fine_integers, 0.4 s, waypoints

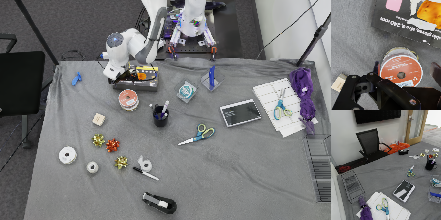R 436 -374 116, 2 0 -100, -18 98 -1, 88. Camera 1208 -183 1381, -45 1 -90, 0 100 1
43582,-37422,11594,-2880,31051,-72,8780

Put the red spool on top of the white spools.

42863,-36917,17374,-2944,31325,-2,8800
